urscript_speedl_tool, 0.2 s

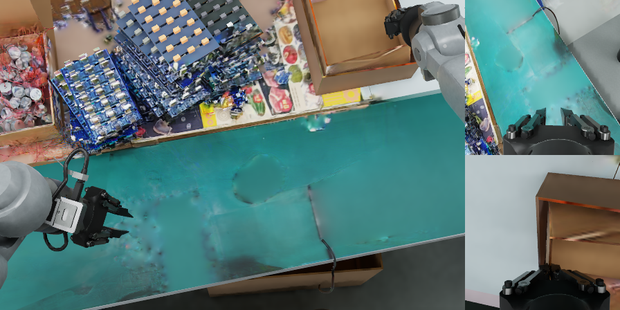R 332 1119 695, -1 75 66, -95 20 -23, 4. L -180 1049 241, 40 91 10, -27 22 -94, 26. Camera 1202, 0 94 33, 100 0 0

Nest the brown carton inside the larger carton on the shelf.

speedl(in_tool([0.022, 0.004, 0.024, 0.00, 0.00, 0.00]), a=5) # right
rq_move(255) # right
speedl(in_tool([0.000, 0.000, 0.000, 0.00, 0.00, 0.00]), a=5) # left
rq_move(181) # left
